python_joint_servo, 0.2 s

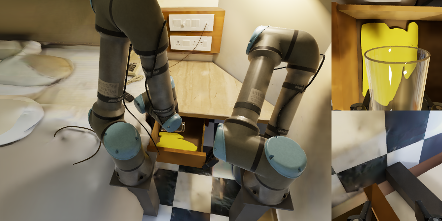R joints 72 -23 148 -179 -63 76, 178 -43 -140, -38 58 -72, -87 5 50, 60. L joints 47 -68 154 -178 -94 -133, 301 135 6, 1 -5 -100, 100 0 1, 61. Camera -338 3 851, 65 17 -74, 16 -98 -8
right.servo_j([1.251, -0.401, 2.585, -3.118, -1.101, 1.325])
right.gripper.move(0.060)
left.servo_j([0.823, -1.181, 2.683, -3.114, -1.634, -2.321])
left.gripper.move(0.061)

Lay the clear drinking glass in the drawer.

left.servo_j([0.810, -0.869, 2.666, -3.407, -1.633, -2.333])
left.gripper.move(0.021)
